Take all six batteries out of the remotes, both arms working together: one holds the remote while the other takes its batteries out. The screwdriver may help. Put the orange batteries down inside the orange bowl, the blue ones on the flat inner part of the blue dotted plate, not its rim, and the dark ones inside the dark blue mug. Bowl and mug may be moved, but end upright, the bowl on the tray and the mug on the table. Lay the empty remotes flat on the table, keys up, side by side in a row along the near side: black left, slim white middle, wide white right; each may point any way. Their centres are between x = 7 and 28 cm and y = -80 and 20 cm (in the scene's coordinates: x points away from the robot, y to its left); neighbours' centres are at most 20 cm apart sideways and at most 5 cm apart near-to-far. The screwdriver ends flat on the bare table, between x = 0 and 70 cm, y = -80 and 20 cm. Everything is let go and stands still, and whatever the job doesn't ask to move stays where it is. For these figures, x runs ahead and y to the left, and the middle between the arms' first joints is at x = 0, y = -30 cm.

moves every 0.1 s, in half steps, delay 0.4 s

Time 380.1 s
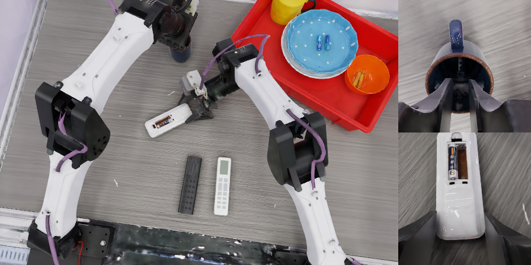C577 R490684308417537459456500590049 L488674352521587544590501455016

R506504501 L474430468527516483500
R506504501 L470452472527520483500
R506504501 L456478451522522485500
R506504501 L459476441522526485500
R506504501 L472464446529530479500
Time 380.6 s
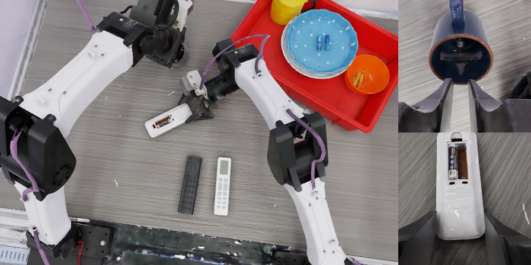C577 R490684308417537459456500590049 L482668340525584548589500454016

R506504501 L484460450530532478500
R506504501 L491464445530536478500
R506504501 L495470443530538478500
R506504501 L498476444529536479500
R506504501 L502478437529538479500
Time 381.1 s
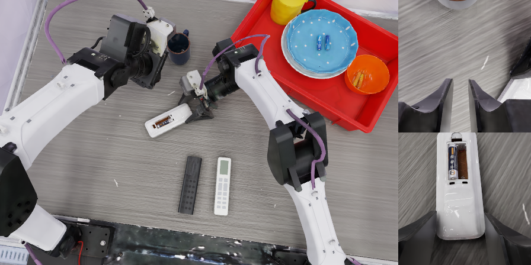C577 R490684308417537459456500590049 L473672326534581548583498445016

R506504501 L506478438530540478500
R506504501 L509478446528538479500
R506504501 L524480452528538479500
R506504501 L538480459528536479500
R506504501 L542484459527534480500
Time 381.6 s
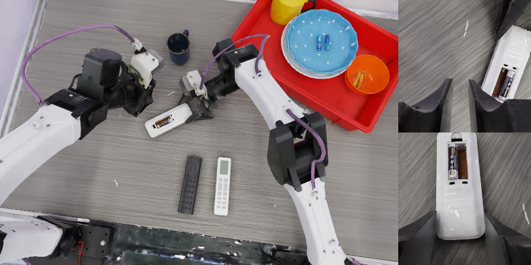C577 R490684308417537459456500590049 L470674312550573547572496431016

R506504501 L539480469522530485500
R506504501 L539478478521526486500
R506504501 L535478485519522485500
R506504501 L530488482518520487500
R506504501 L527490480515518490500
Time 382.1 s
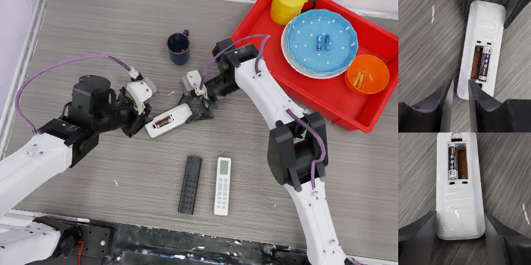C577 R490684308417537459456500590049 L471677301563564544560496420016

R506504501 L524486486514516491500
R506504501 L521488491511514492500
R506504501 L515494494509512491500
R506504501 L511502492508510493500
R506504501 L509508491506510494500
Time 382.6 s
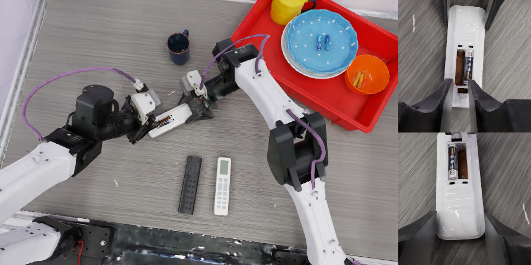C577 R490684308417537459456500590049 L475678298569559542553498415016

R506504501 L509508491505508496500
R506504501 L508502493504508497500
R506504501 L508498493504508497500
R506504501 L508496493504508497500
R506504501 L508496493504508497500
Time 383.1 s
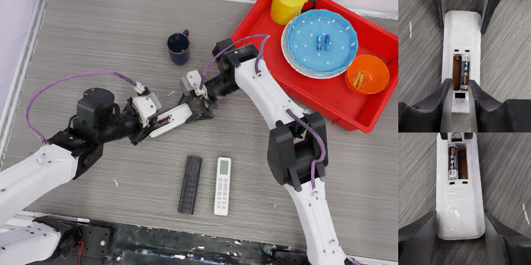C577 R490684308417537459456500590049 L476678298571556542551500414016

R506504501 L508496493504508497500
R506504501 L507496492502508496500
R506504501 L507498492501506498500
R506504501 L503500495
R506504501
R506504501
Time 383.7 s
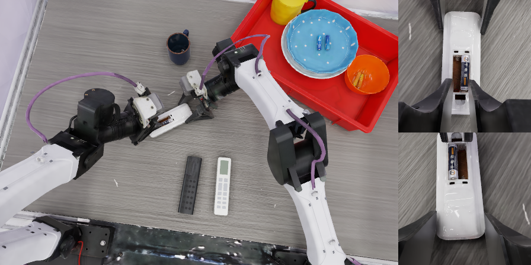C577 R490684308417537459456500590049 L477678298572555542550501413016

R506504501
R506504501
R506504501
R506504501 L499502502493500496500
R506504501 L497504501488500493500
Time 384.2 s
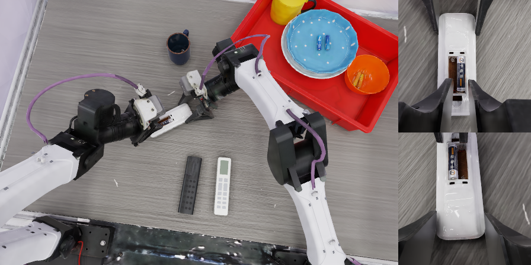C577 R490684308417537459456500590049 L478678297574555540547500412016

R506504501 L497506501482500490500
R506504501 L496506503477498488500
R506504501 L495502509477498488500
R506504501 L497498510475498487500
R506504501 L501496512482498490500
R506504501 L501500507486496492500
R506504501 L499504506488496496500
R506504501 L498504508490496497500
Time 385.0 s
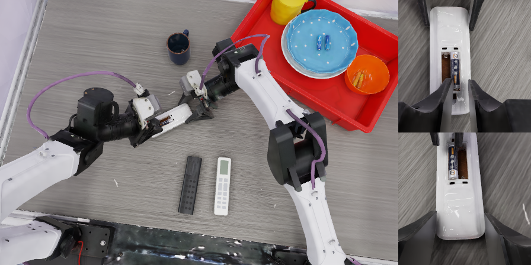C577 R490684308417537459456500590049 L477681296577554534545491411016

R506504501 L498506508492496498500
R506504501 L498508508492496498500
R506504501 L498506508492496498500
R506504501 L499504506492496498500
R506504501 L499502506494496499500
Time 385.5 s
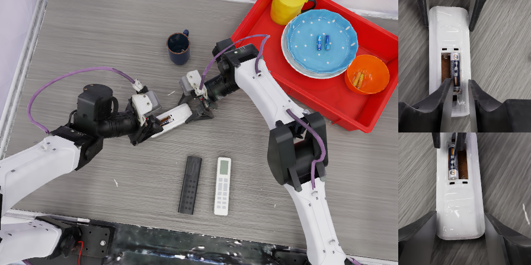C577 R490684308417537459456500590049 L478681296578554531545486412016

R506504501 L497500505494496499500
R506504501 L497500505494496499500
R506504501 L499500506495496497500
R506504501 L499498506495496497500
R506504501 L500498504
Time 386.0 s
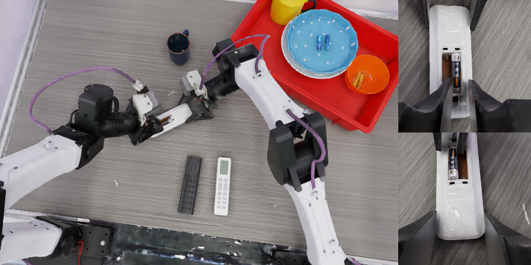C577 R490684308417537459456500590049 L478682296578554531545486412016

R506504501 L498498504
R506504501
R506504501
R506504501
R506504501
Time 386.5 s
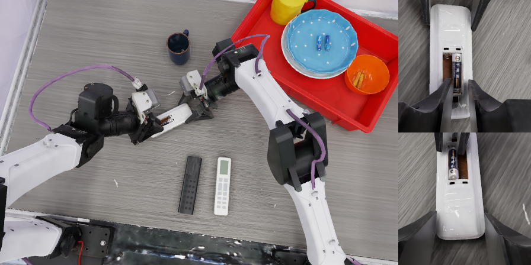C577 R490684308417537459456500590049 L478683297579554531546483413016

R506504501
R506504501
R506504501 L498494504
R506504501 L497488505
R506504501 L500482504502500501506
R506504501 L502474505504500502506
R506504501 L507470504506502501505
R506504501 L512468504509502500500
R506504501 L519472506516500500500
R506504501 L524478506523500499500
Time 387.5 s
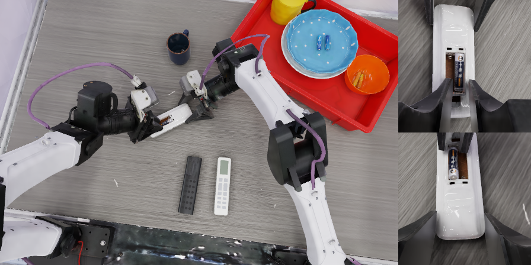C577 R490684308417537459456500590049 L477682297578554530547481414018

R506504501 L527484508530498500500
R506504501 L530486507530498498500
R506504501 L520490504526498498500
R506504501 L519490508526498498500
R506504501 L519492508526496498500
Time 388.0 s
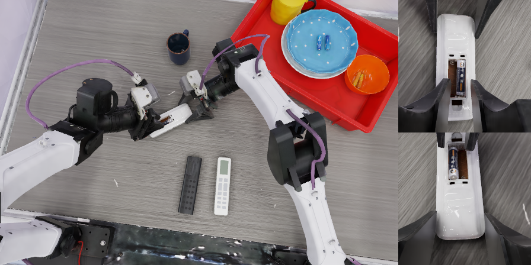C577 R490684308417537459456500590049 L479679299578553533547485413021

R506504501 L517496502522498498500
R506504501 L513504498514498499500
R506504501 L507512499509498500500
R506504501 L505516496
R506504501 L502518492
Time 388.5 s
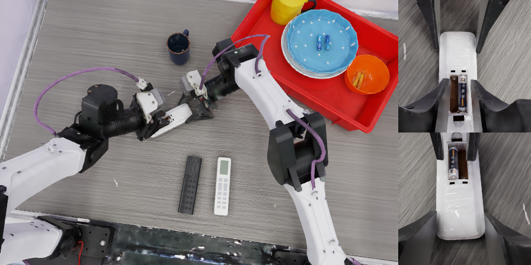C577 R490684308417537459456500590049 L482678301579548539547496412021

R506504501 L503514490
R506504501 L504510488
R506504501 L502512488
R506504501 L502512488
R506504501 L501510489
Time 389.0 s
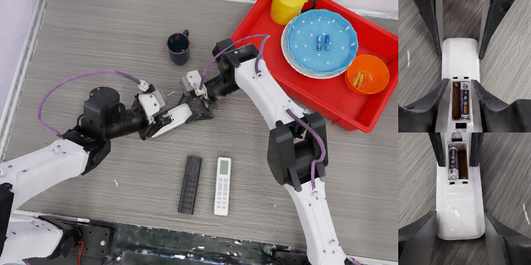C577 R490684308417537459456500590049 L483678302579546542547499412021

R506504501 L502504496
R506504501
R506504501
R506504501
R506504501
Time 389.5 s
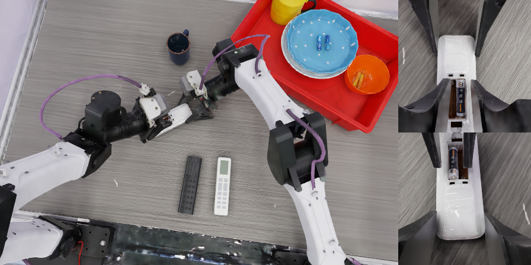C577 R490684307417537459456500590049 L483679300578546542547500412021

R506504501 L499502497
R506504501 L499502497
R506504501 L499502497
R506504501
R506504501
R506504501 L499506497
R506504501 L500510496
R506504501 L499512497
R506504501 L501510498
R506504501 L502506501
R506504501 L503502504
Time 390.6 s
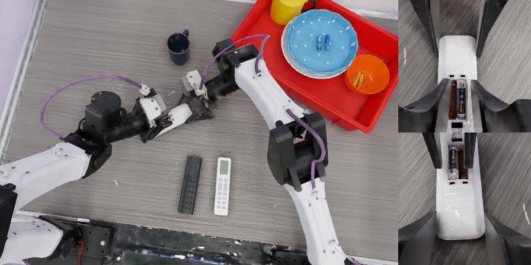C577 R490684307417537459456500590049 L483680301578546542547501412021

R506504501 L503502504
R506504501 L503502504
R506504501
R506504501
R506504501
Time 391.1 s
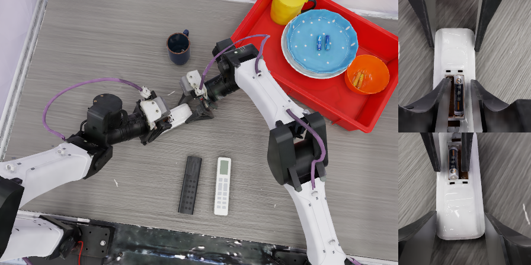C577 R490684307417537459456500590049 L483682300578547542547500412021

R506504501
R506504501
R506504501
R506504501
R506504501
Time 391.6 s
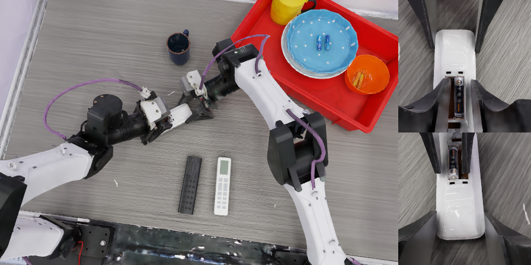C577 R490684307417537459456500590049 L483682300578546542547500412021

R506504501
R506504501
R506504501
R506504501
R506504501
R506504501
R506504501
R506504501 L498498504
R506504501 L497498505
R506504501 L497498505
R506504501 L498498504
R506504501 L501496503500500500479
R506504501 L501498503500500500479
R506504501 L498498504500500500487
R506504501 L497498505502498501488
R504504500 L498500504499498502489
R506504501 L498502499499500502493
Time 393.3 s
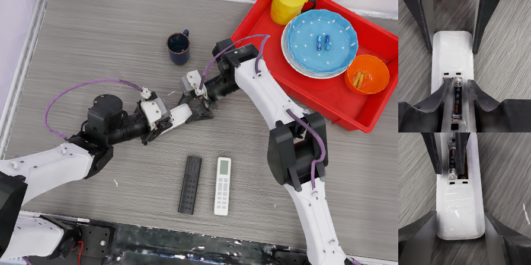C577 R490684307417537459456500590049 L484682300579545541546500411014

R506504501 L497502501499500502493
R506504501 L497502501499500502493
R506504501
R506504501
R506504501
R505504503
R504504500
R506504501
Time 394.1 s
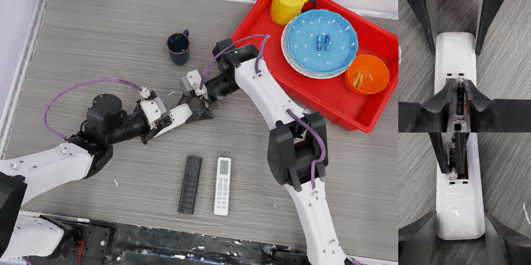C577 R490684307417537459456501590049 L484682300579545542547501412008

R506504501
R506504501
R506504501
R506504501
R506504501
R506504501
R506504501
R506504501
R506504501
R506504501 L500498500
R506504501 L500494500
R506504501 L500488500
R504504500 L502484501
R506504501 L504478502
R506504501 L505472503
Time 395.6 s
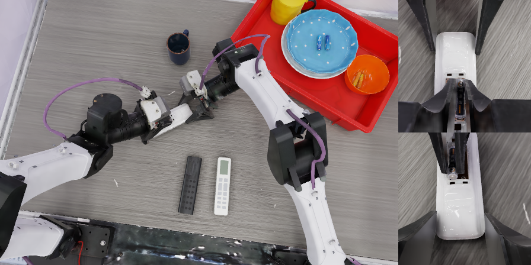C577 R490684307417537459456501590049 L484682300579545542546501411008

R505504503 L504456502
R505504503 L503442504
R507504504 L503430504503498495493
R507504504 L506422506507500492493
R507504504 L510432510507500490493
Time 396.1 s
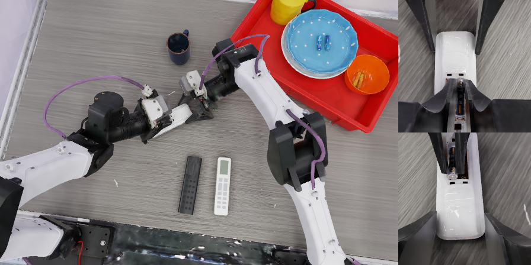C577 R490684307417537459456501590049 L483681300578548541546500411008

R507504504 L510448510507500490493
R507504504 L512462511507500490493
R507504504 L512464511507500490493
R507504504 L513460514510500490493
R507504504 L514460517510500490493
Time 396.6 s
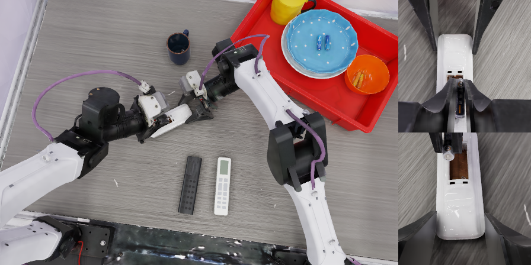C577 R490684307417537459456501590049 L482675299577550541547499412008

R507504504 L514460517513500489493
R507504504 L512464516510502490493
R507504504 L510474510507502492493
R507504504 L507486504503502495493
R507504504 L504494500
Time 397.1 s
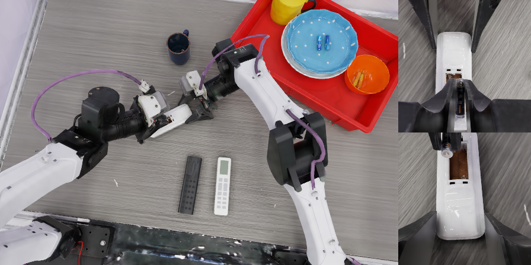C577 R490684307417537459456501590049 L482675299576550540547499412008

R507504504 L502500496
R507504504 L500502496
R507504504 L500504496
R507504504 L499504497
R507504504 L499504497
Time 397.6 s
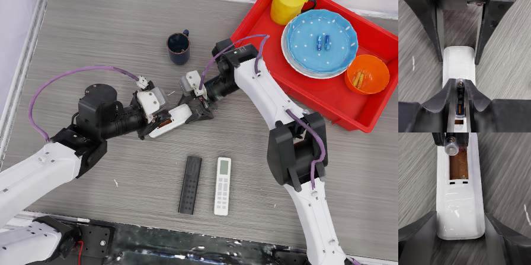C577 R490684307417537459456501590049 L484670301578546542547501412008

R507504504 L499504497
R507504504 L499504497
R507504504 L499504497
R507504504 L498504499
R507504504 L496504498
R507504504 L490488522496494503493
R507504504 L482472545494488506493
R507504504 L478462561493486508493
R507504504 L471456575491482509493
R507504504 L463470573486480513493
R507504504 L461490563481480515493
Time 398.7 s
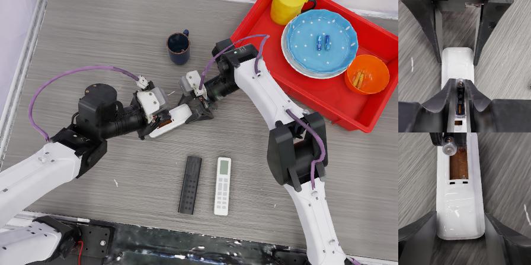C577 R490684307417537459456501590049 L484670301579546542547500412008

R507490504498502504490 L464502567477478517493
R507476504494502511490 L466510571474474518493
R508466502492502514490 L470512568476474519493
R508458502487504516490 L473514574476470519493
R511450501483508516490 L476518578473466520493
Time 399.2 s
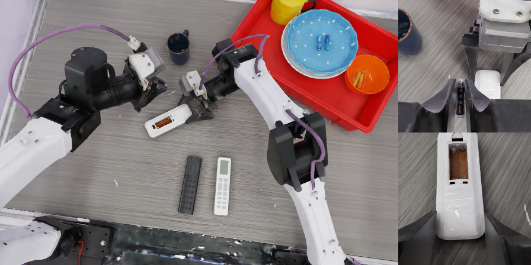C577 R490684307417537459456501590049 L482655316575545549554502416008

R510444503482510517490 L479522577474466518493
R509440505477516513490 L484526580473464520493
R511436508473522508490 L488530577471462521493
R510434510471526507490 L491532572472464521493
R514430512470528502490 L501546569472462521493
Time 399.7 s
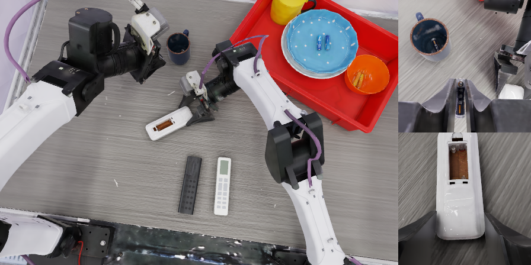C577 R491684305418536456455507589049 L481650331565553554564500423008

R512428516472528501490 L511560556471464521493
R512428520477526501490 L519566549471466521493
R511428522482524504490 L518570535473470520493
R509428525487522507490 L507568520477472517493
R509428525491518509490 L501562510482476517493
